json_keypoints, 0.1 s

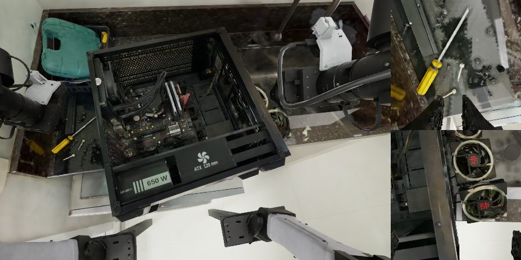R 277 -274 299, 44 2 -90, 1 -100 -2, 94. L 339 297 130, 13 -3 -99, -26 -96 -1, 18. Camera 95 -13 613, 36 -12 -93, -14 -99 7
{"right": {"points": [224.4, -277.2, 407.2, 276.7, -217.4, 300.7, 277.5, -331.4, 298.1]}, "left": {"points": [323.5, 300.2, 249.3, 334.0, 278.5, 130.2, 344.0, 315.4, 130.5]}}

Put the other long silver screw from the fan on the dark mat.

{"right": {"points": [224.3, -277.1, 407.2, 276.5, -217.3, 300.7, 277.3, -331.3, 298.1]}, "left": {"points": [314.4, 302.0, 269.0, 352.3, 275.8, 156.5, 358.9, 313.9, 156.5]}}
